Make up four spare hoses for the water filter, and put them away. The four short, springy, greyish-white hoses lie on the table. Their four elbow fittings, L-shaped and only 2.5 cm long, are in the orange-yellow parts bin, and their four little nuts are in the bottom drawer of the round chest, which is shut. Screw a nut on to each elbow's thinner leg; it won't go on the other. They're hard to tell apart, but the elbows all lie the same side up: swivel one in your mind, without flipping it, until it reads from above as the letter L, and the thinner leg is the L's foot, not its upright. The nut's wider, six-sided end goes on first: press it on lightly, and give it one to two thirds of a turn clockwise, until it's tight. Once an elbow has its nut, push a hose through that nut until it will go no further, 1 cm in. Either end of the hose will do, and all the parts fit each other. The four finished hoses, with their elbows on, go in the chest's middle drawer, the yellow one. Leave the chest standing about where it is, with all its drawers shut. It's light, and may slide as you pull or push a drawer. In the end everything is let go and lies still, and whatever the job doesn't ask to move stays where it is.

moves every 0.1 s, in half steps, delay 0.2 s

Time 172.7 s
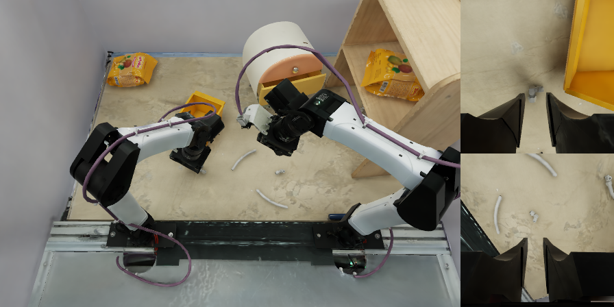C564 R528685339469593521540493591023 L468714347474595519543494590033

R440640427491570521500
R449624450495558515500
R458610472494546507500
R468576496497534503500
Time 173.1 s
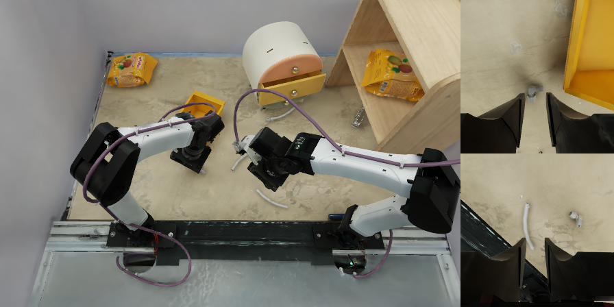C564 R523705324472593523563500578027 L469714347474595519543494590033

R482552503499522503500
R493532503501514502500
R498526501502508499500
R504526498501506497500
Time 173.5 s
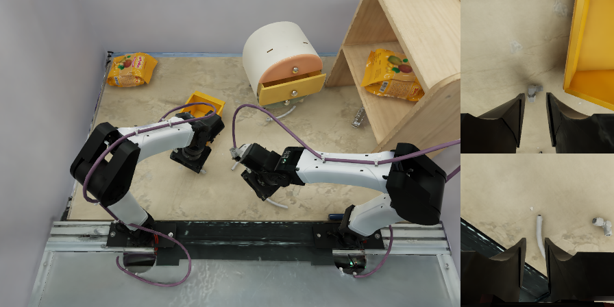C564 R519711324473593525571502570027 L469714347474595519543494590033

R507528495500506496500
R507526495498504496500
R504520494
R501510497
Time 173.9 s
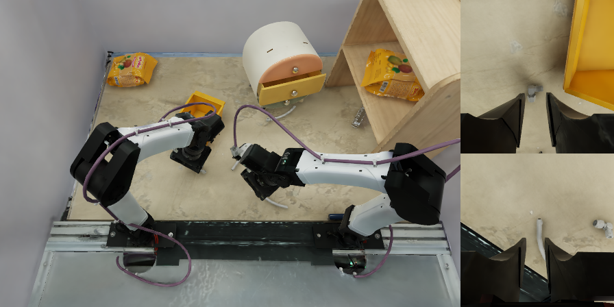C564 R519713324474593526573502568027 L469714347474595519543494590033

hold
hold
hold
hold
